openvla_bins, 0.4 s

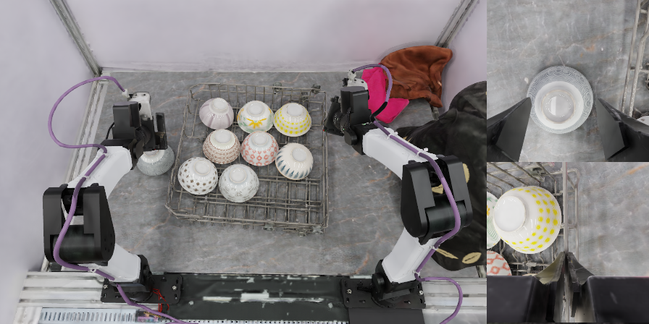R 248 -119 1050, -9 -37 93, 96 20 17, 5. L -272 -69 1035, 0 -32 95, 100 -3 -1, 73. Camera 978, -2 -48 -88

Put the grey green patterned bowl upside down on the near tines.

128 128 128 128 128 128 0 125 135 133 126 127 127 221
